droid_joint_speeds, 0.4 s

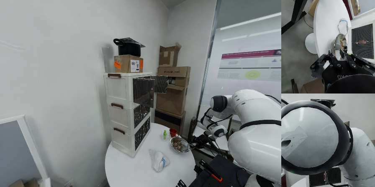R joints -56 69 -5 -86 53 113 -51, 387 -365 89, 39 66 -64, 58 36 73, 38. Camera 71 404 831, 84 -48 -26, -50 -87 -2

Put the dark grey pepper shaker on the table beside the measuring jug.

[0.00, -0.23, -0.01, -0.13, -0.05, -0.05, 0.06, 0.00]
